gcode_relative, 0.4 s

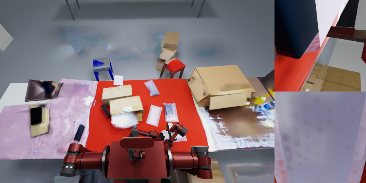R 265 -317 53, 0 0 -100, -99 -13 0, 90. L 237 -237 58, -14 -93 -34, -5 -33 94, 75. Camera -90 -1 1381, 55 0 -83, -1 -100 0

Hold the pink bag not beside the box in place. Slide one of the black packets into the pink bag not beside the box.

T1 G91 G1 X-0.3 Y0.7 Z-0.5 A0.0 B0.0 C0.0 S70.1
T2 G91 G1 X1.9 Y-17.9 Z-2.8 A0.0 B0.0 C0.0 S73.6
